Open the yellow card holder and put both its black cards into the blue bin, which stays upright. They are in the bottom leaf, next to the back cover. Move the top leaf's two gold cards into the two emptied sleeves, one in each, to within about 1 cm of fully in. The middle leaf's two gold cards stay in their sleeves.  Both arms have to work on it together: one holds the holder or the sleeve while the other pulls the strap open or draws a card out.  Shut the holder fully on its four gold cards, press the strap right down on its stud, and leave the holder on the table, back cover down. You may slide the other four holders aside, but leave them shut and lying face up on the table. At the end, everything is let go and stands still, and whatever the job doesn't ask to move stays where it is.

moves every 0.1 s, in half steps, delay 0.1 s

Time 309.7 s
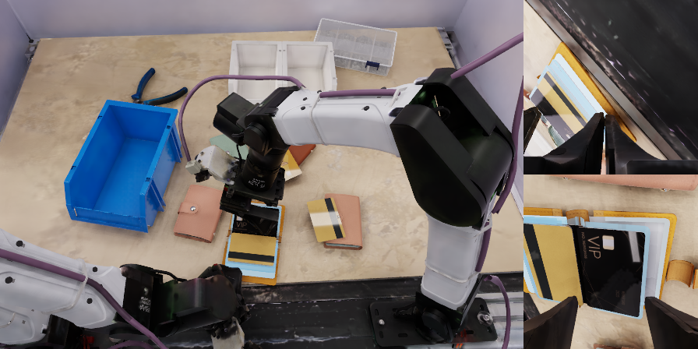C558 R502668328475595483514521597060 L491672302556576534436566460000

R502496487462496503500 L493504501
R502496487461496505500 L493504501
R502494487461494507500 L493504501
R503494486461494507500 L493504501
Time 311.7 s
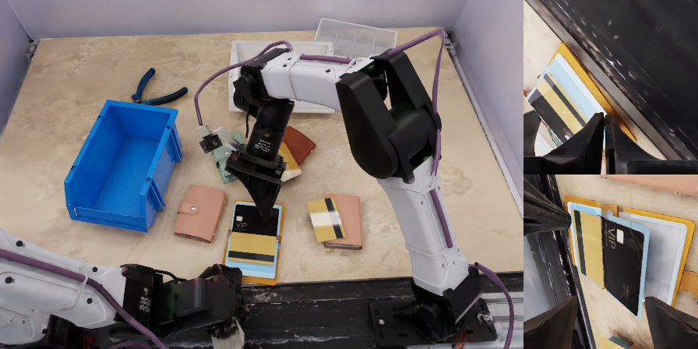C558 R502664329468572438509567573060 L491672302556576534436566460000

R503496481479502502500 L493504501
R503496481479502501500 L493504501
R503496481479502501500 L493504501
R503496481479502501500 L493504501
R503494481479502502500 L493504501
R501490480477502502500 L493504501
R502488479477502502500 L493504501
R502486479477502502500 L493504501
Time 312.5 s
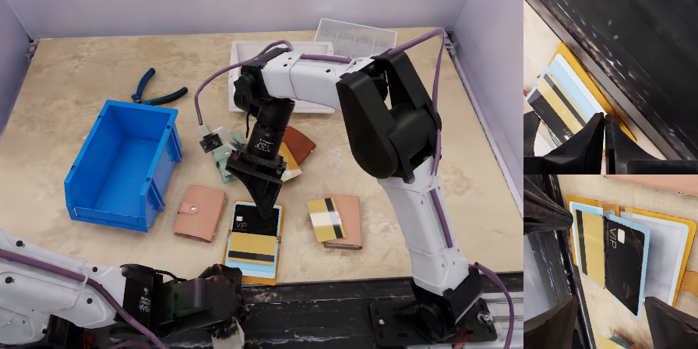C558 R502663329468571438509568573060 L491672302556576534436566460000

R502486479477502502500 L493504501
R502484479477502502500 L493504501
R502486479477502502500 L493504501
R504488479479502502500 L493504501
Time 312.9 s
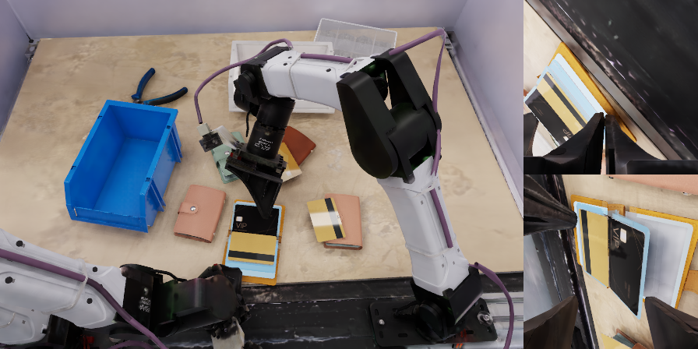C558 R502662329468570437509569572060 L491672302556576534436566460000

R503492481479502502500 L493504501
R503492481479502502500 L493504501
R503492481479502501500 L493504501
R503494481479502501500 L493504501
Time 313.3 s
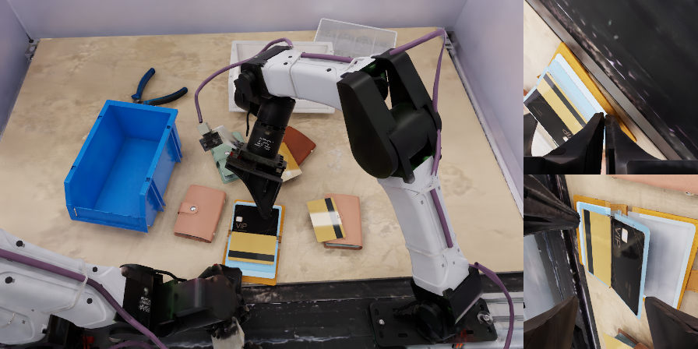C558 R502662328467570436509569572060 L491672302556576534436566460000

R503494481479502501500 L493504501
R503494481479502501500 L493504501
R503492481479502501500 L493504501
R504490479479502502500 L493504501
R502486479479502502500 L493504501
R503484477479504502500 L493504501
R503484477479504502500 L493504501
R504482475479504502500 L493504501
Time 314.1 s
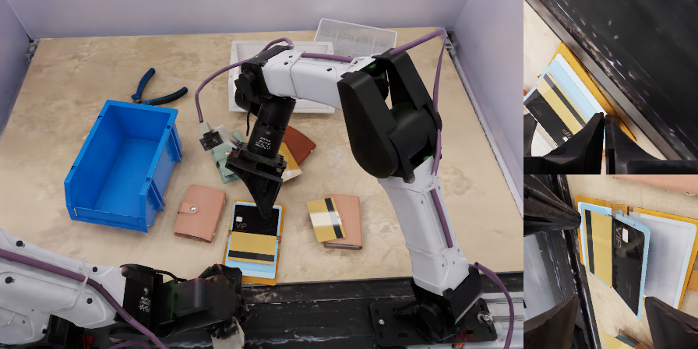C558 R502661328467569436509570571060 L491672302556576534436566460000

R502480474478504504500 L493504501
R502478474478504504500 L493504501
R502478474478504504500 L493504501
R502480474480502503500 L493504501
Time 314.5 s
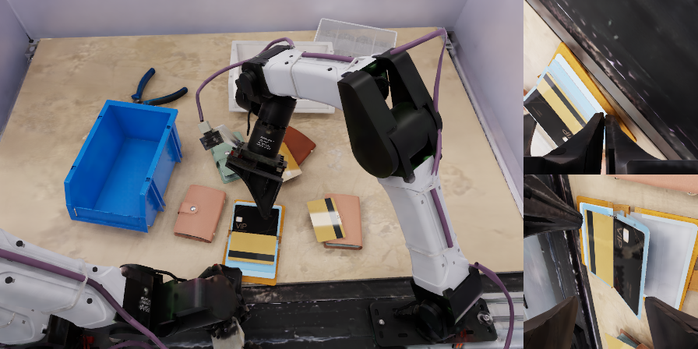C558 R502661328466569436509570571060 L491672302556576534436566460000

R502480474480502503500 L493504501
R504480475480502503500 L493504501
R504480475480502503500 L493504501
R504480475480502503500 L493504501
R504480475480502503500 L493504501
R504480475480502503500 L493504501
R503480477480502503500 L493504501
R504480479480504503500 L493504501
R503480481478504504500 L493504501
R504478484478504504500 L493504501
R505480487479504505500 L493504501
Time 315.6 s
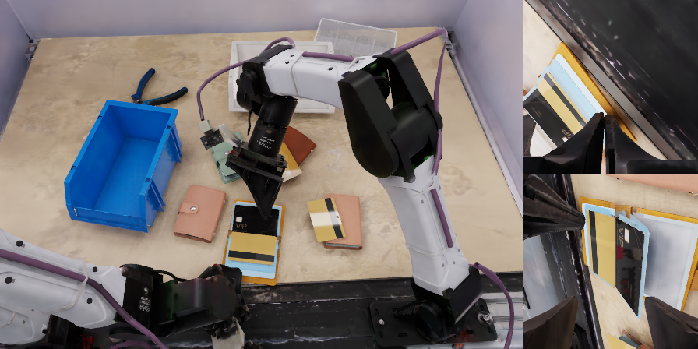C558 R502661328465568435509571570060 L491672302556576534436566460000

R504480488479504505500 L493504501
R505484489482502504500 L493504501
R505486489483502503500 L493504501
R506490492486500502500 L493504501
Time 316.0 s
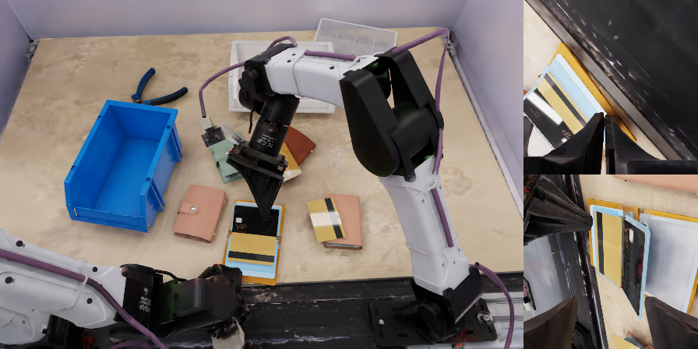C558 R501659327463565434509574567060 L491672302556576534436566460000

R506492492486500502500 L493504501
R505492494487500500500 L493504501
R507496495488500501500 L493504501
R508502497492500498500 L492504503
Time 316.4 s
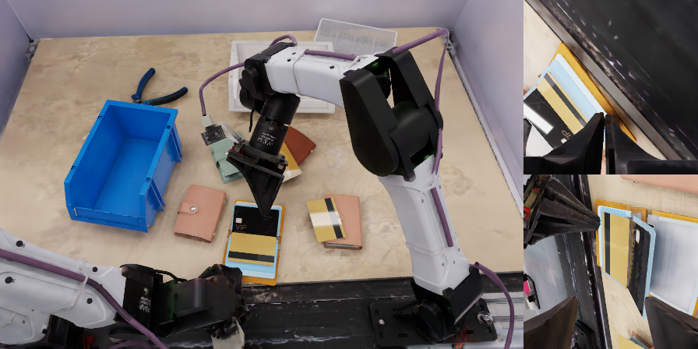C558 R501657327462562432508576565060 L491672302556576534436566460000

R508504497 L493504501
R508506497 L493504501
R508506497 L493504501
R507506499 L493504501
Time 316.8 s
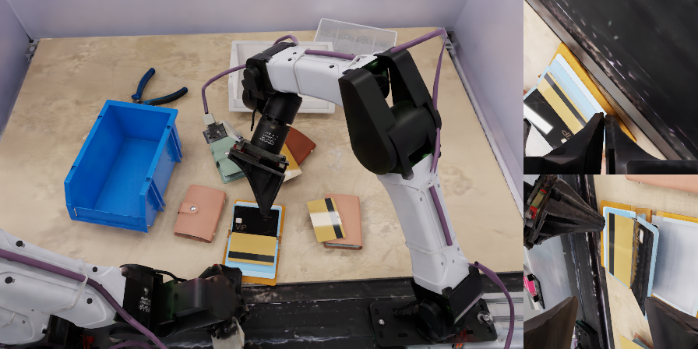C558 R501657327460560430507578563060 L491672302556576534436566460000

R507512504501498494500 L493504501
R508520511502496492500 L492504503
R508528515506496492500 L493504501
R510536521509494491500 L493504501
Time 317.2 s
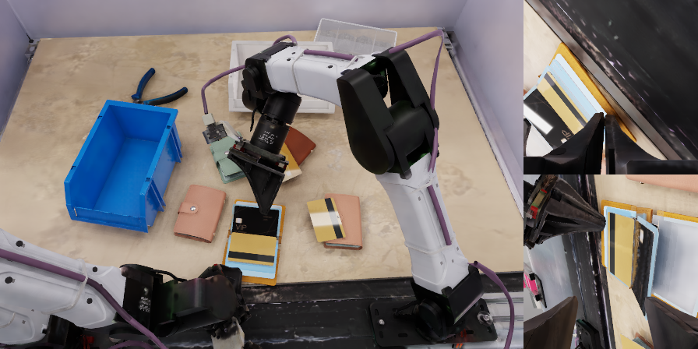C558 R501657327461559429508579561060 L491672302556576534436566460000

R510546525518494491500 L493504501
R510556530522492491500 L492504503
R512560538532492490500 L493504501
R512564547539492489500 L493504501
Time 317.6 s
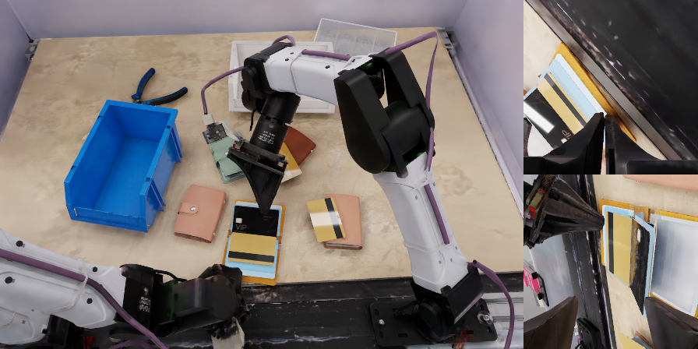C558 R501657327462559429508579561060 L491672302556575534436566460000

R508544554547512475494 L492504503
R504520558553534462494 L493504501
R499492563558554453490 L495488502
R497464568564564450494 L496470500
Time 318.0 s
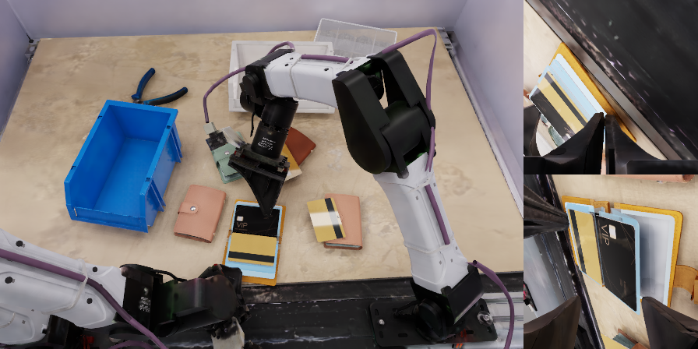C558 R503665330467569435517572567055 L491672302556575534436566460000

R488462577567574453491 L495458506499508502500
R487476583568580456494 L500446513502518496500
R488498579559590463495 L508444529506542483500
R487506579555596472500 L511448539511566474500
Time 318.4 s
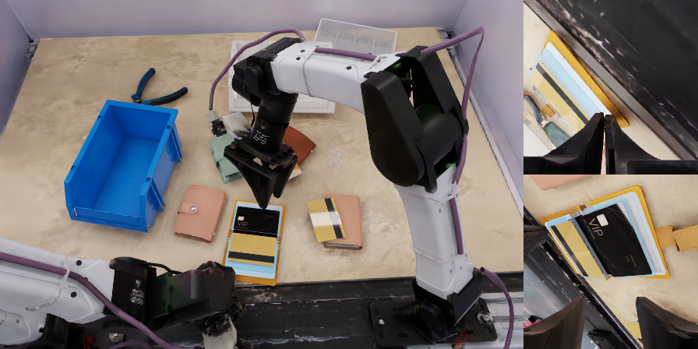C558 R504660333475588460556547568044 L488670302554579529432561460000

R482510579554602483500 L510458537513578471500
R475506584557604489500 L527452530516586465500
R468504589560606493500 L552444509517572466500
R462502591561606495500 L555444497518554469500
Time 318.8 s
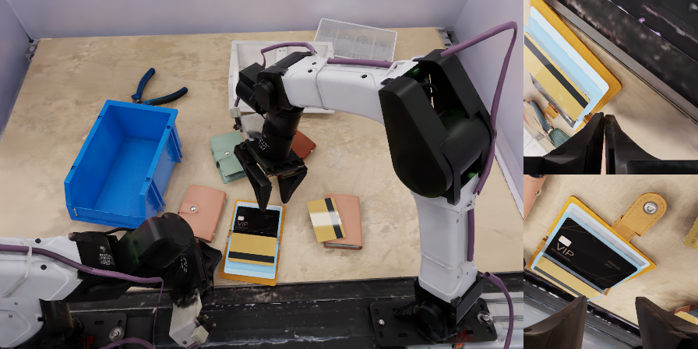C558 R506665334480596479586527542043 L482670310563577513428564475000

R463504594561606495495 L553450489519538476500
R465502594561608495495 L542456497516522481500
R467490591554582501500 L533460506515512483500
R471478586548558507500 L531462509514508485500
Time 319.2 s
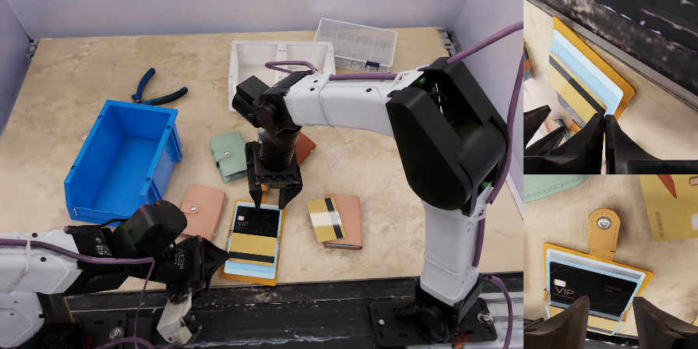C558 R505669335487599496599513510039 L485668308569573503428568487000

R474470581544536511500 L526464511512506486500
R478468574539524511500 L520470510510502489500
R481468569537518512500 L515476510506500492500
R481466564537514512500 L510484507503498495500
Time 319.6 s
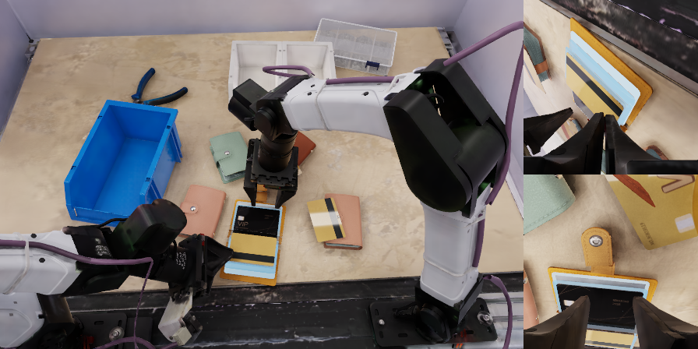C558 R504671338491599505599509492039 L488665308572569503431572494000

R482468561534510513500 L505490507
R485476551529508510500 L504494506
R486490540520504506500 L504496506
R489504526513502502500 L501498503
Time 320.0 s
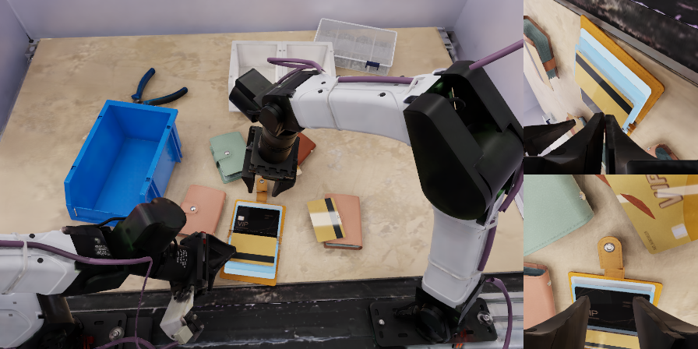C558 R502666343487598517598515488039 L489664309574567504433574495000

R493508514
R496508507 L497504501
R500508500 L497504501
R502510496 L497504501
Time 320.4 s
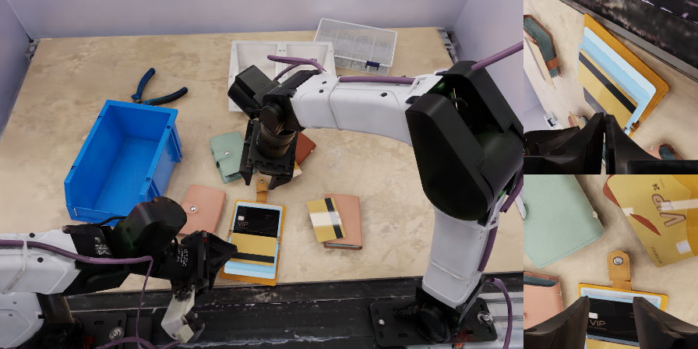C558 R501666346486596522598517488039 L489663309574567504433574494000

R503510495 L497504501
R503510495
R503510495
R503508495
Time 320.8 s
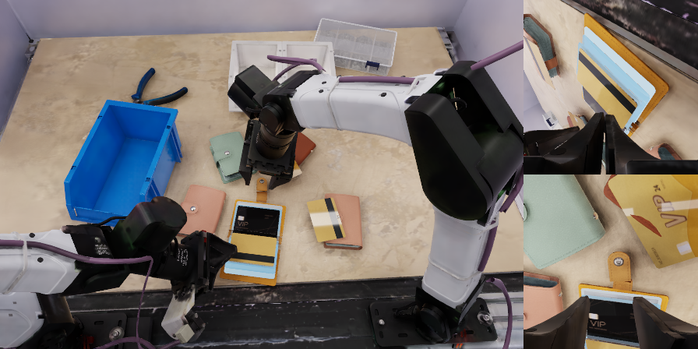C558 R501666347486596522598517488039 L489663309574567504433574494000

R501504494
R500500496
R500500496
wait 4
R504512502496502495495 L497510501
R504522506496504491495 L497520501
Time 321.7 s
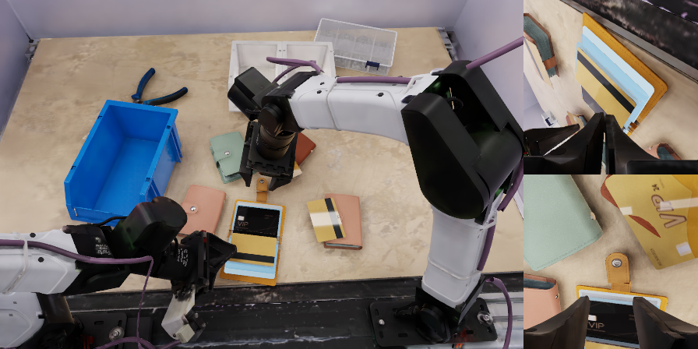C558 R501667346487597521598516488038 L489664309574568505433574493000

R504528509497506489500 L496524503
R498518513500506491500 L496520500
R494504521506506496500 L494520499
R489496526510506498500 L492520498
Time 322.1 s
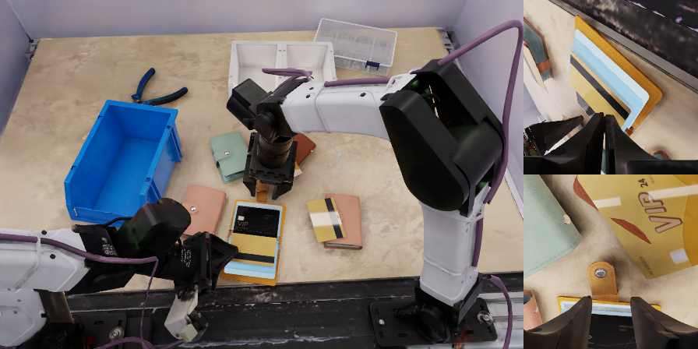C558 R503673344493599516599509487034 L490666310573568504432573493000

R489498526509506500500 L492522498
R489502526509506500500 L491522495
R489506526509506500500 L493522496
R489506526511506501500 L491518495
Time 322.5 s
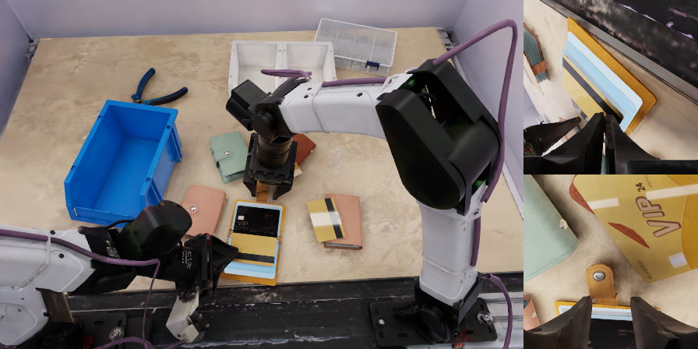C558 R503674345494599516599508487034 L490668310573568505432573493000

R489506526511506501500 L489516495
R489506526510506503500 L486516493
R489506526511506501500 L486516493
R489506526511506501500 L486516493
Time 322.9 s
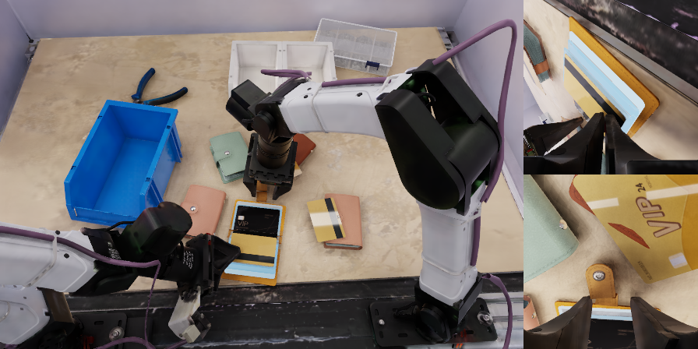C558 R503674345494599516599508486034 L490668310574567505434575494000

R487506525511504501500 L486516493
R491502522508504502500 L487514491
R493496514506502501500 L488514492
R493496514505502503500 L490512493
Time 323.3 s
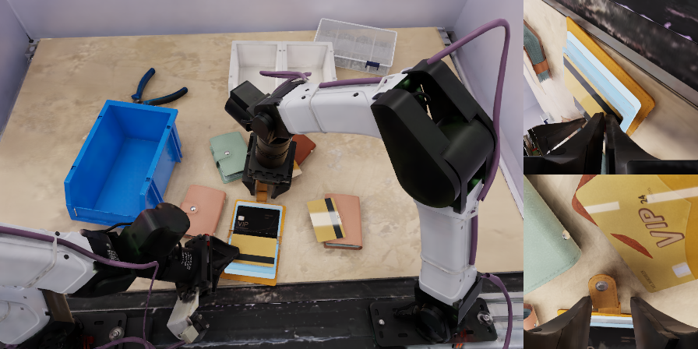C558 R503675346495598518599508485034 L490669310575566505434575495000

R493496514505502503500 L491512495
R494496512 L493510496
R495496511 L493508496
R495496511 L493508496
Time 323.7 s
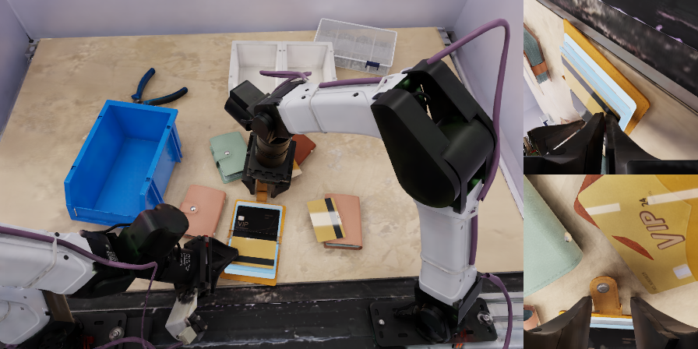C558 R503675347495598519599508485034 L489669310575566505434575495000

R493496510 L493508496
R493496510 L495508497
R494496508 L493508496
R497498505 L495508497
L495506497
L496504498
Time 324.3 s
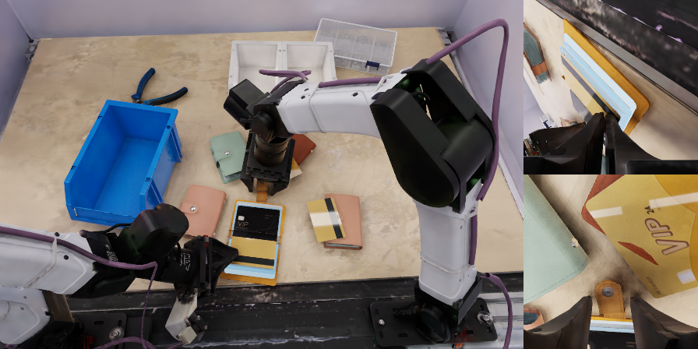C558 R502675348494598520598509485034 L489669310575566505434575495000

L496504498
L496504498
L496504498
L496504498
L496504498
L496504498
L496504498
L496504498
L496504498
R499498497498500499492 L496504498
R499496497498500499492 L496504498
R501496498498500499487 L496504498
R502494496498500499492 L496504498
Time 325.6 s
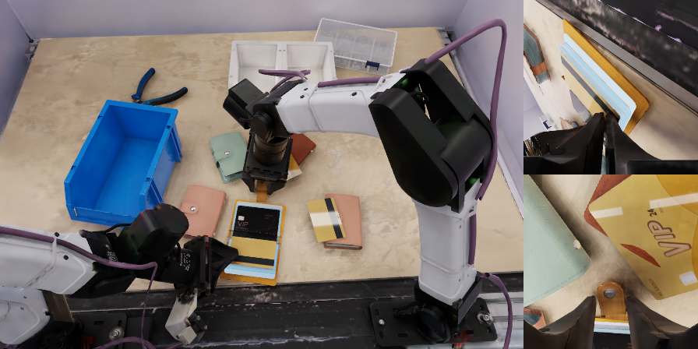C558 R501675348494598520598509485026 L489669310575566505434575495000

R505496496498500499490 L498504499
R500494496500500500494 L498504499
R502494496500500500495 L498504499
R500494496500500500495 L498504499
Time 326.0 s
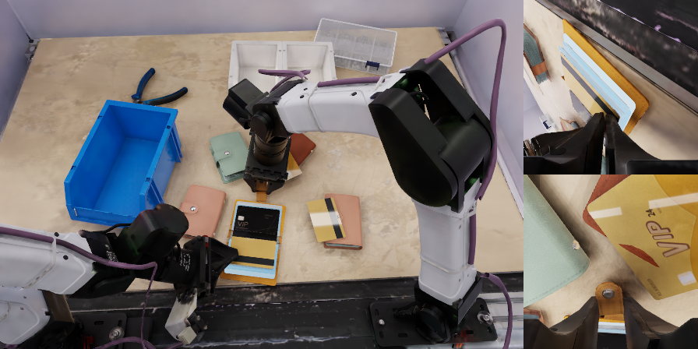C558 R502675348494598520598509485020 L489669310575566505434575495000

R502494496500500500505
R502494496
R502494496
R501496498
R501494498
R500494500
R498496499
R498496499
R498494499
R500496500
R500496500
R500496500
R498496499
R498496499
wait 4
R500488496
